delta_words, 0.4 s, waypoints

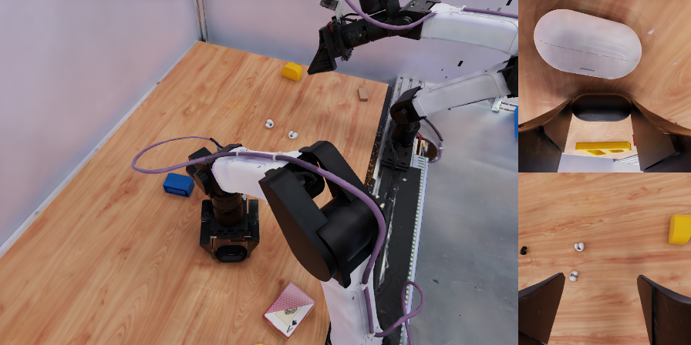R 155 524 772, -82 51 26, 41 21 89, 92. L -57 685 314, 0 100 -1, 100 0 4, 68. Camera 700, 0 79 61, 100 0 0

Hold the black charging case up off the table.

R right 0 L left 2 up 9 away 1 cw 1 close 15
